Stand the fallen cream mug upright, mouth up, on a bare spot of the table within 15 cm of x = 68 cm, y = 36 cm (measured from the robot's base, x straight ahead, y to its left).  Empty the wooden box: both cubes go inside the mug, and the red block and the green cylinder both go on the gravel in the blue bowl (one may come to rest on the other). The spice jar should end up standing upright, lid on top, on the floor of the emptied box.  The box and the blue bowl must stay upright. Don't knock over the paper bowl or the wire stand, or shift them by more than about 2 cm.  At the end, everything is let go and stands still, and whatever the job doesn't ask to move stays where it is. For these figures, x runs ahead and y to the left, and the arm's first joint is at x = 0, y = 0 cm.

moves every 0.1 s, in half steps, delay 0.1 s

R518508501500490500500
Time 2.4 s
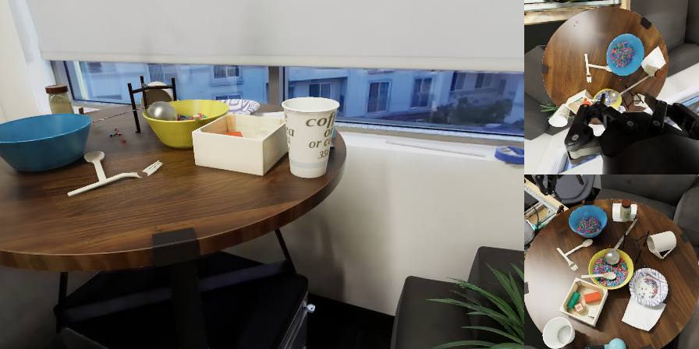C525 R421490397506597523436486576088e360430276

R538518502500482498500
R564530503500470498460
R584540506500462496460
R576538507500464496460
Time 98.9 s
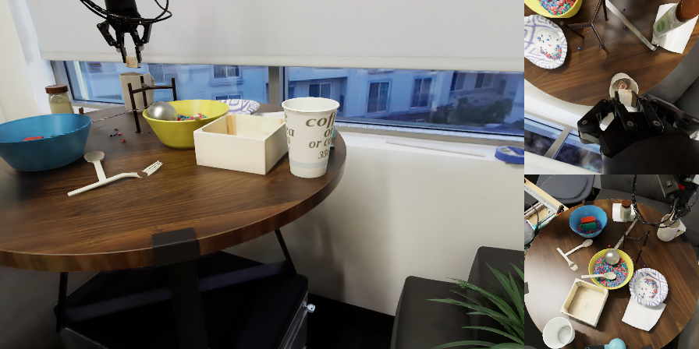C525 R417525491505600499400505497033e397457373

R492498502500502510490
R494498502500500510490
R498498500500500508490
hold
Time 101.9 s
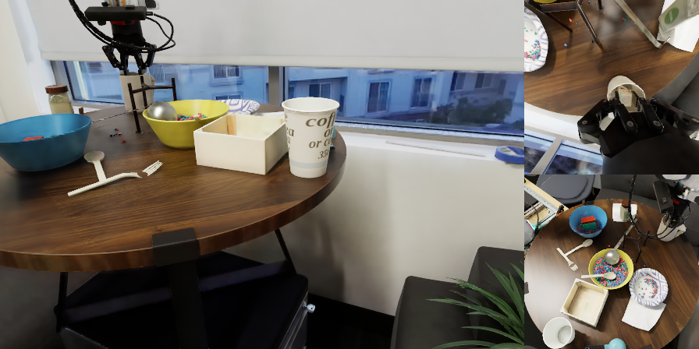C525 R416539491500600498400499498033e398459375

hold
R500498496
R498494494
R498492494
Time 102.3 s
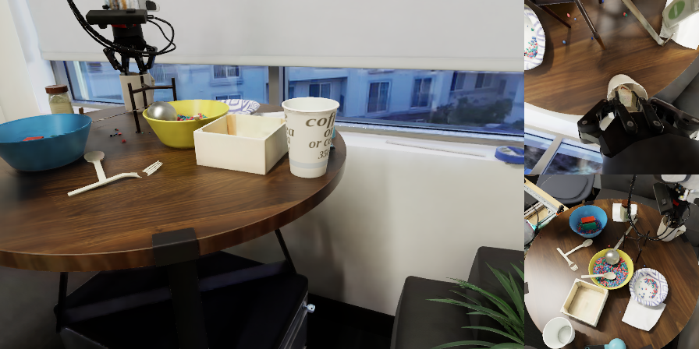C525 R416540492500600500400500498033e398459374

R498492496
R498496496
hold
hold
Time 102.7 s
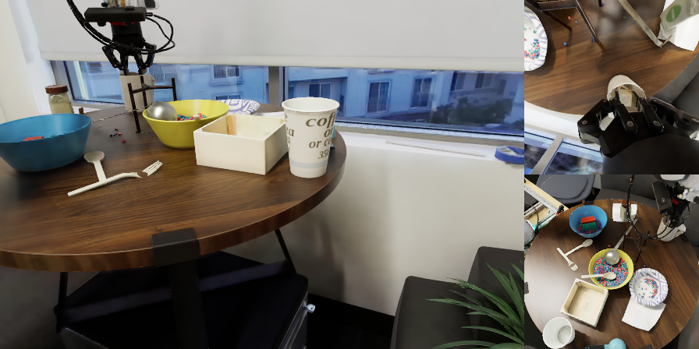C525 R416539491500600500400500498033e398458374

hold
R502502502
R502500504
R502500504
R502500504500500498514
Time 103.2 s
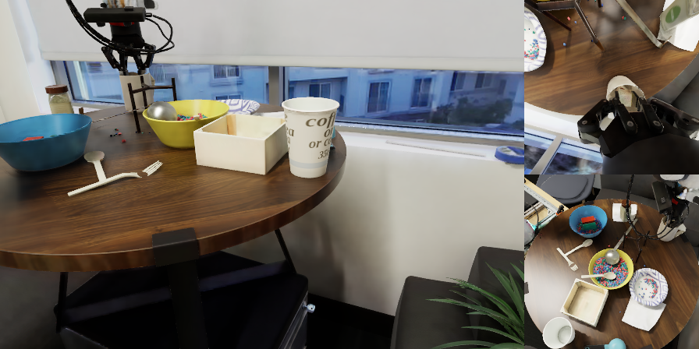C525 R415540491500600499400500497033e398457374

R502500504500500498505
R502500504500500498505
R504500504
R504500504
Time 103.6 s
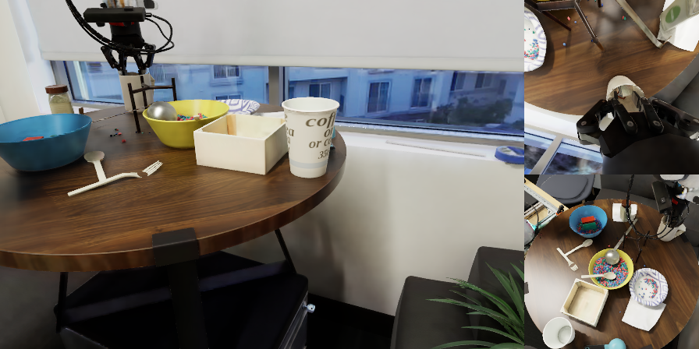C525 R415539491500600499400500497038e398457374

R504500504
hold
hold
hold
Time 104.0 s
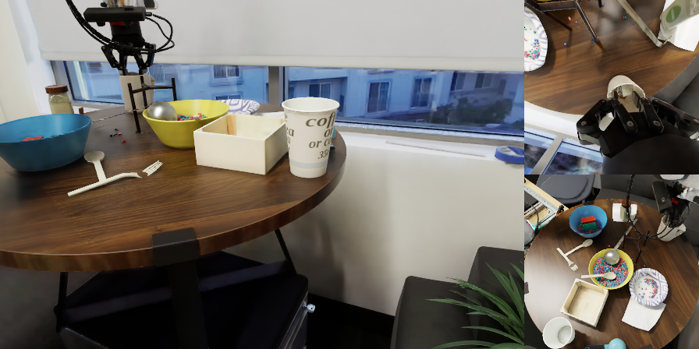C525 R416539491500600500400500497038e398458374

R500504502
R500504500
R502494500
R502480500
R502462498
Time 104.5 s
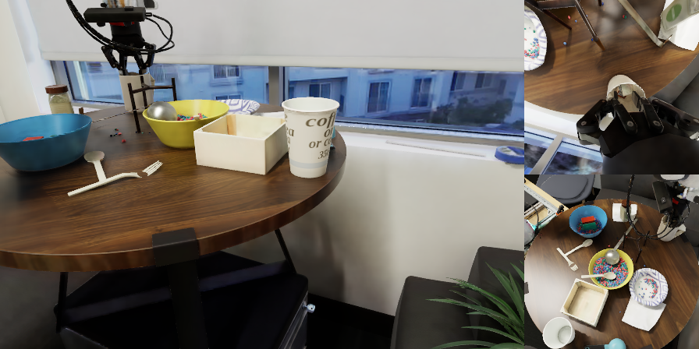C525 R416538492500600500400500497038e398458374

R500450496
R489440476498498500500
R478436457498496500500
R463448430496488500527
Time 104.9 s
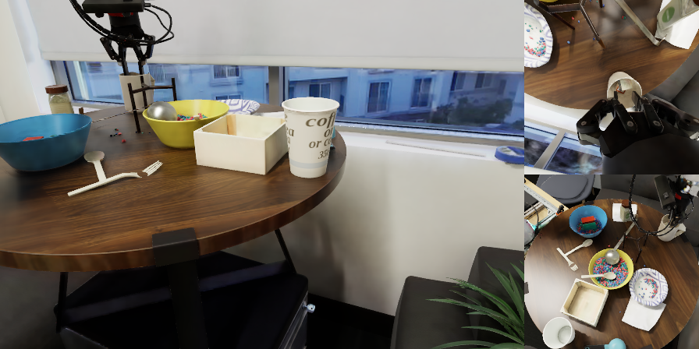C525 R414531492500600502400500496039e397455372

R452460406496480500527
R447474390494474500524
R447484384496470500514
R445492380498468500505
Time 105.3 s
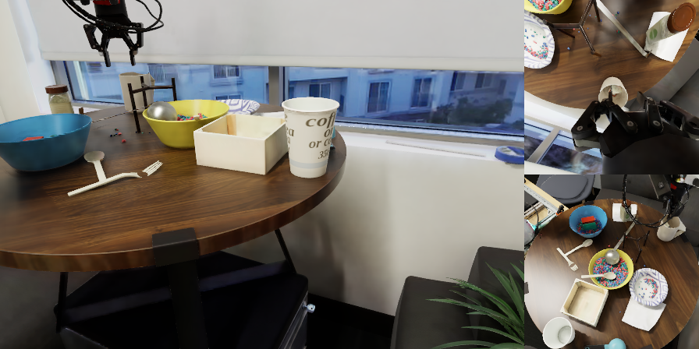C525 R408527484500600500401500487065e395447365

R445498382500468498500
R445500380500468498500
R442500378502468498500
R445498380502468498500
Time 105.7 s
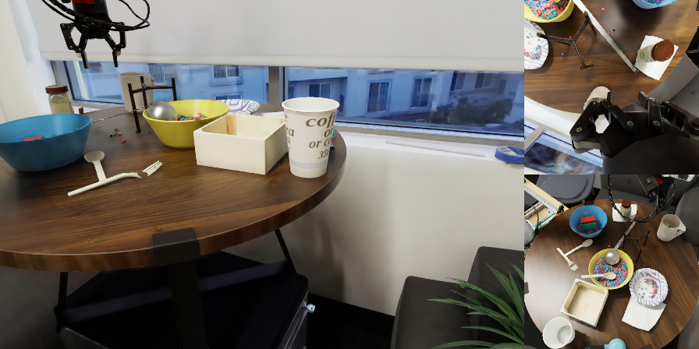C525 R400527472499600499404499473065e393437355

R449498382502468498500
R453496390502470498500
R460498402504472498500
R466498415504476496500
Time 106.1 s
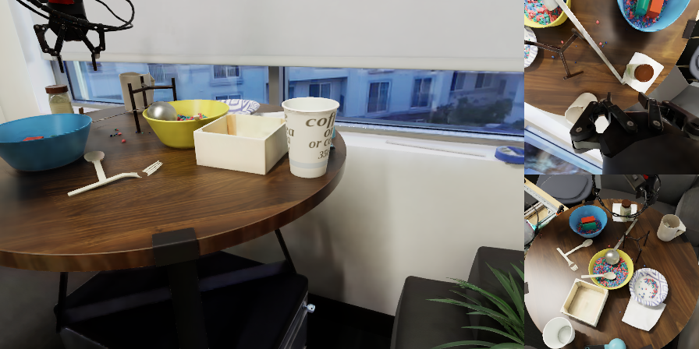C525 R393527460498600498408498460065e391430345

R475498431504480496500
R479498441504484496500
R484498451504486498500
R486498457504488498500
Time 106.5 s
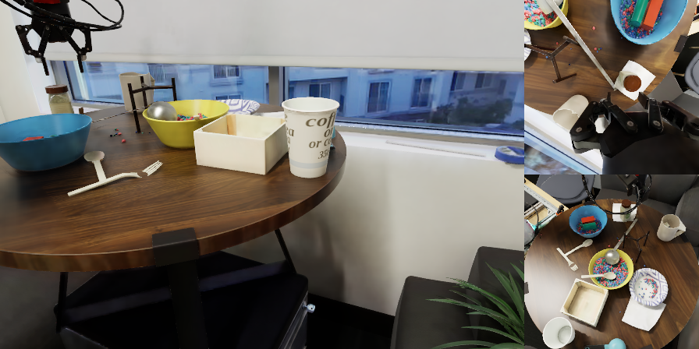C525 R389527453499600499412498453065e390427339

R486498459502488498500
R486498461502490498500
R484498463504490498500
R484498465504490498500
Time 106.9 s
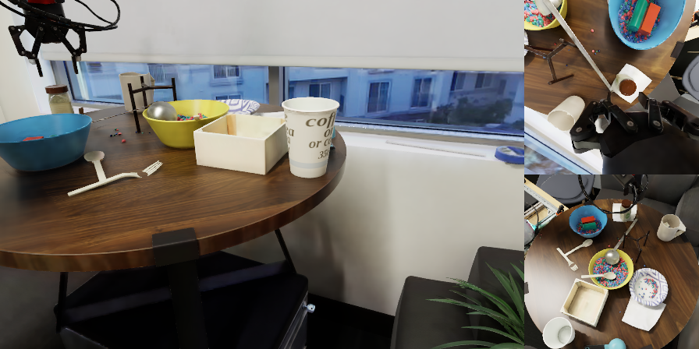C525 R388527450499600498413498450065e390426336

R487498469504490498500
R491498472504492498500
R493498478504494498500
R495498480
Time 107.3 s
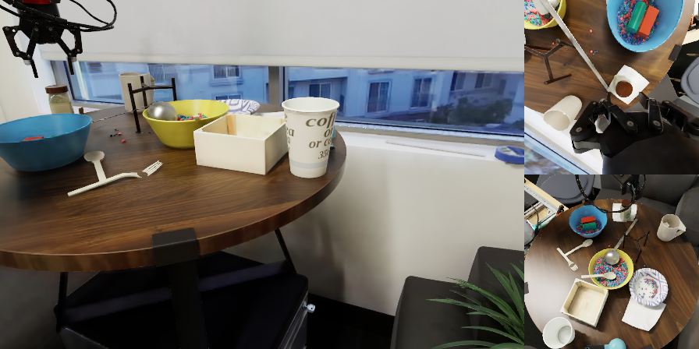C525 R387528448499600499415499448065e389425335

R495498482
R495496482
R497496484
R501496488
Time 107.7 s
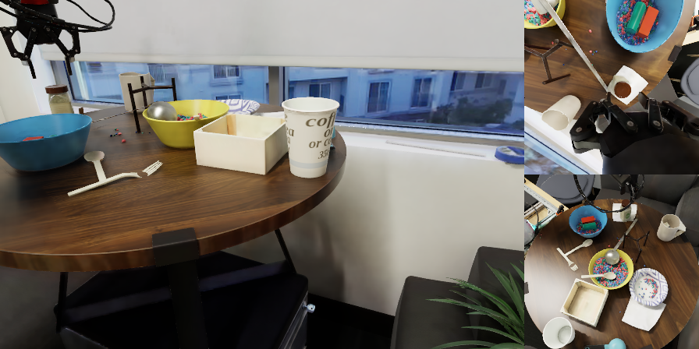C525 R386527447499600500415499447065e389425333

R504498492
R506500498
R504502502
R504502504
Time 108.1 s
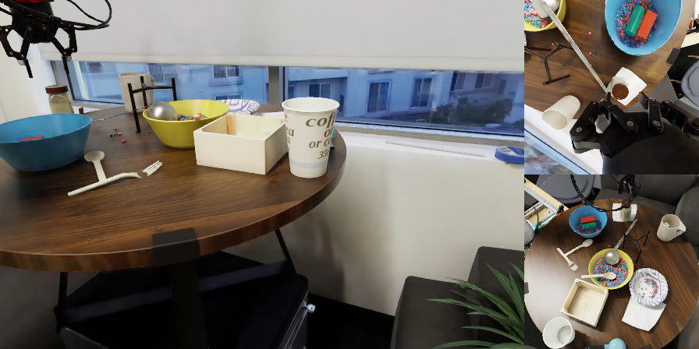C525 R386527445500600501416500446065e389424331

R502502504
R500502504
R498502504
R498502504
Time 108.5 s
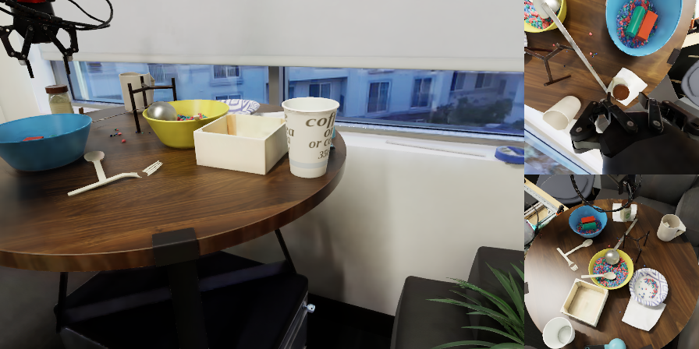C525 R386527445500600500416500446065e389424331

R498502504
R500502504
R500502504
R502522506498514500500
R504542508498528500500
R504540508500528500500
R502546506500522500500
R500542502500516500500
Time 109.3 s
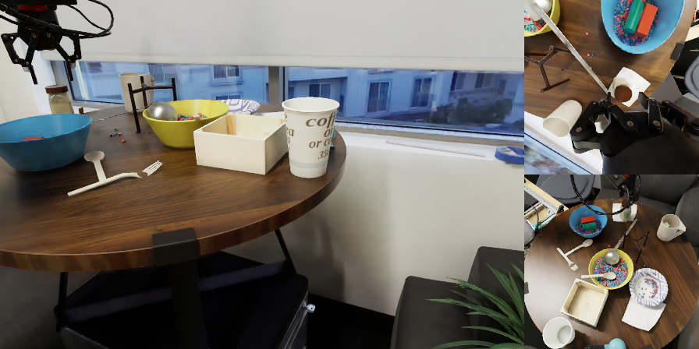C525 R387532446500600500411500454065e389425334

R500538498500514500500
R500528498500512498500
R500524498500510498500
R500522498500508498500
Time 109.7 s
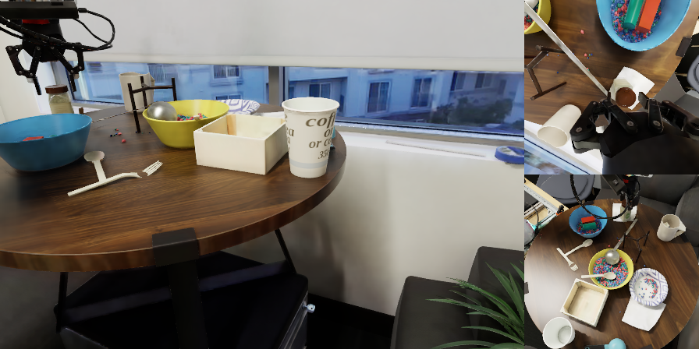C525 R387538447500600500410500456065e390426336

R500522496500506498500
R500520496500506498500
R500520496500506498500
R500520498500506500500
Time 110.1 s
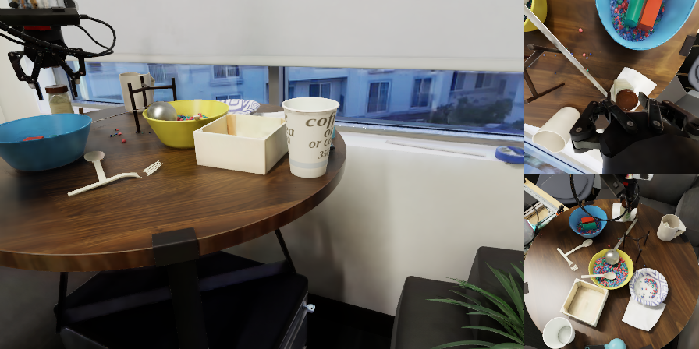C525 R387540447500600500410500456065e390426337

R500516498500506500500
R500512498500506498500
R500506496500506498500
R500504496500506498500
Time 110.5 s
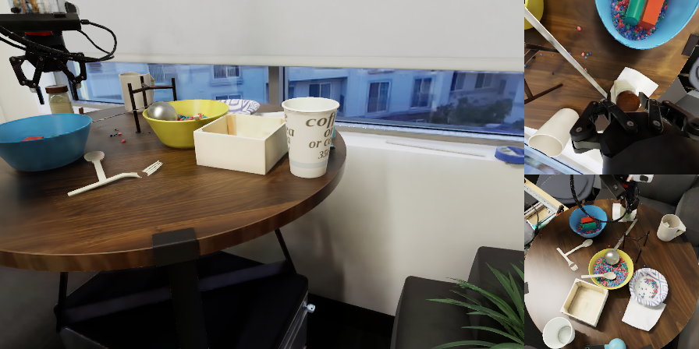C525 R387542447500600500410500456065e390427338

R500502496500508498500
R500502496500508498500
hold
hold
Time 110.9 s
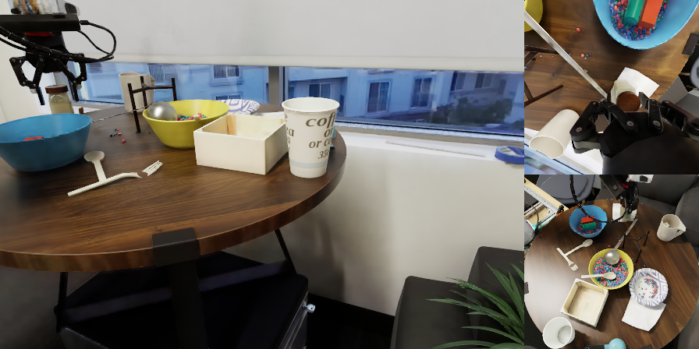C525 R387542447500600500409500458065e390427338

hold
hold
hold
hold
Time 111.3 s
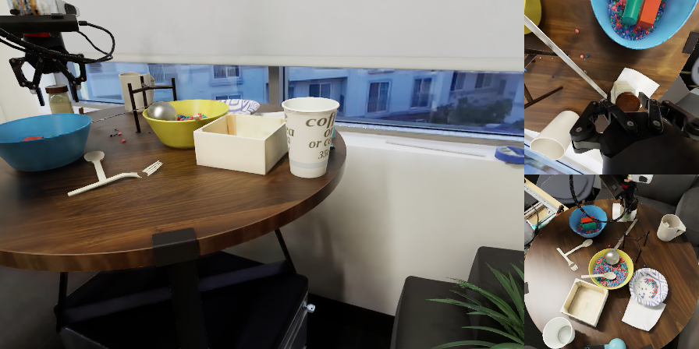C525 R387542446500600500409500459065e390427338

hold
hold
hold
hold
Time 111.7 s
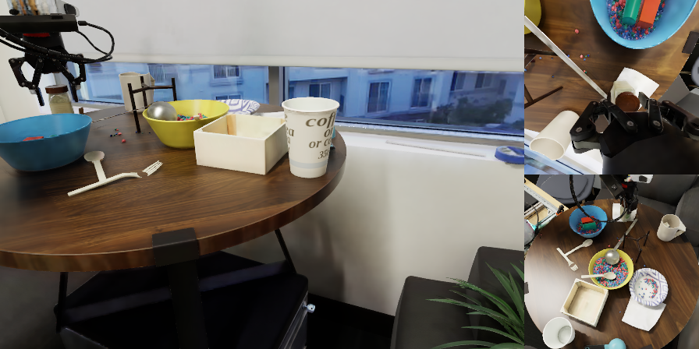C525 R387542446501600500409500460065e389427338

hold
hold
R500498500500498502460
R500498500500498502460
R500498500500498502460
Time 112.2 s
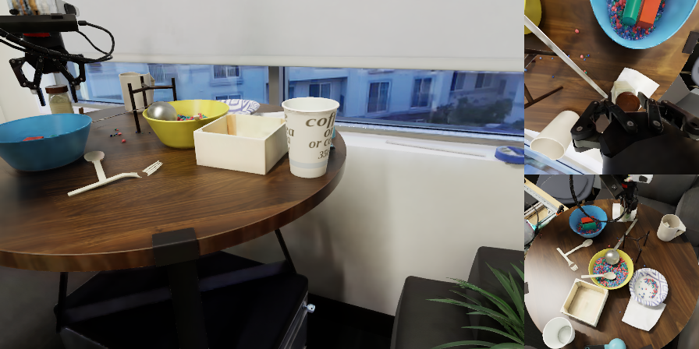C525 R387542446501600500409500460048e389427338

R500498500500498502460
R500500500500498502460
R500500500500498502460
R500500500500498502460
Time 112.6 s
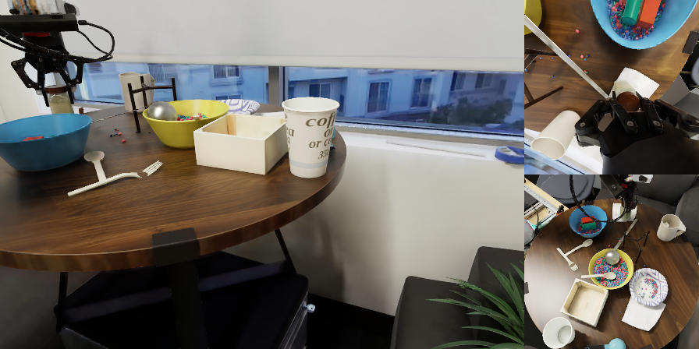C525 R387542446501600500409500459044e389427338

hold
hold
hold
hold
